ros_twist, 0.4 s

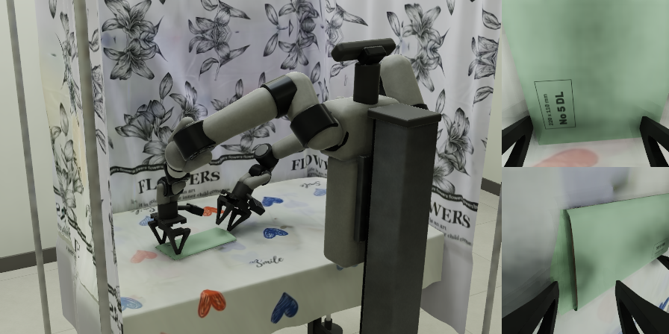R 424 133 32, -5 61 -79, -6 79 62, 49. L 410 326 17, -6 1 -100, -100 -4 6, 90. Camera -1131 1080 824, 79 -53 -32, -56 -83 0

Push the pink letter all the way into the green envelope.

right_twist: {linear: {x: 0.028, y: -0.006, z: -0.012}, angular: {x: 0.00, y: 0.00, z: 0.00}}
right_gripper: {position: 0.050}
left_twist: {linear: {x: 0.001, y: 0.001, z: 0.000}, angular: {x: 0.00, y: 0.00, z: 0.00}}
left_gripper: {position: 0.089}
